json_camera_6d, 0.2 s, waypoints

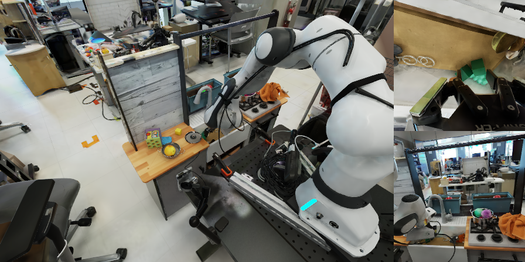R 75 15 1155, -27 55 79, -63 52 -58, 53. Camera 781, -1 -72 -70
{"arm": {"position": [0.075, 0.015, 1.155], "rotation": [0.726, 0.655, -0.209, -0.632, 0.518, -0.576], "gripper": 0.053}}

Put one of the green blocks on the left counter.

{"arm": {"position": [0.073, 0.015, 1.155], "rotation": [0.754, 0.626, -0.201, -0.596, 0.522, -0.610], "gripper": 0.053}}
